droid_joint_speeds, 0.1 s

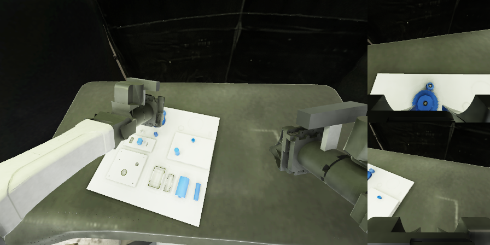R joints -3 67 53 -24 -10 -8, 332 -248 160, 78 12 -62, 16 -99 1, 30. L joints -16 115 81 -6 0 -1, 504 106 63, 73 -20 -66, -26 -97 1, 48. Camera 189 -28 543, 51 5 -86, 1 -100 -5

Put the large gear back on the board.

[0.00, 0.00, 0.00, 0.00, 0.00, 0.00, 0.59, 0.01, 0.06, -0.07, 0.13, 0.00, 0.00, 0.35]
